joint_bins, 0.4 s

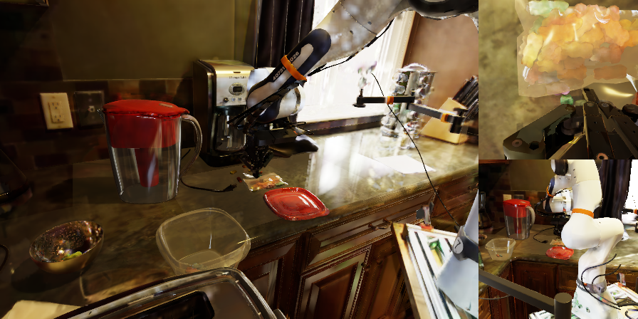R joints -9 22 -12 -118 7 140 18, 559 -206 13, 0 -1 -100, 68 73 -1, 0. Camera 345 594 409, 30 -88 -38, -94 -34 4

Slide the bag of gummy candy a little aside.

128 128 128 128 128 128 128 0
